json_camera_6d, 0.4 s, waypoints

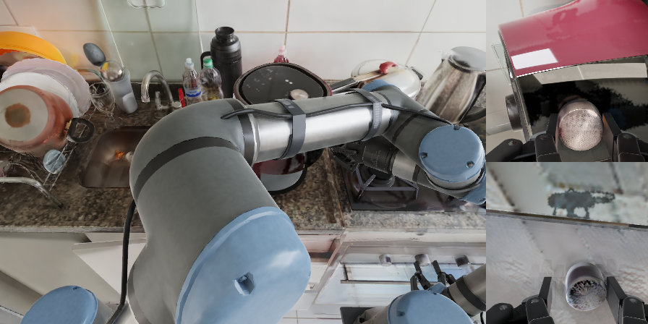R 568 318 924, 1 -77 64, -99 7 9, 50. L 189 -68 698, -70 -34 63, 8 84 54, 41. Camera 751, -1 -64 -77
{"right": {"position": [0.568, 0.318, 0.924], "rotation": [0.115, 0.639, 0.760, -0.993, 0.069, 0.092], "gripper": 0.050}, "left": {"position": [0.189, -0.068, 0.698], "rotation": [0.714, -0.430, 0.552, 0.083, 0.835, 0.543], "gripper": 0.041}}

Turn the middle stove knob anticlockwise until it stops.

{"right": {"position": [0.570, 0.317, 0.922], "rotation": [0.402, 0.590, 0.700, -0.915, 0.257, 0.310], "gripper": 0.050}, "left": {"position": [0.189, -0.069, 0.699], "rotation": [0.510, -0.855, 0.095, 0.508, 0.389, 0.768], "gripper": 0.039}}
